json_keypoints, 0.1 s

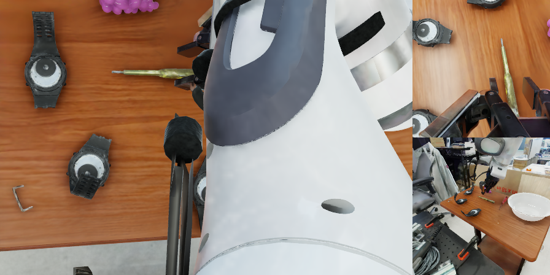R 605 34 66, -1 46 -89, 99 -12 -7, 37. Camera 445 198 719, 11 -27 -96, -3 -96 27
{"arm": {"points": [606.5, -21.1, 172.3, 577.3, 37.0, 67.5, 633.3, 30.4, 63.6]}}

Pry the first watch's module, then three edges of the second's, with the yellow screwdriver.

{"arm": {"points": [611.6, -32.6, 166.8, 581.8, 26.3, 62.7, 638.1, 23.8, 60.4]}}
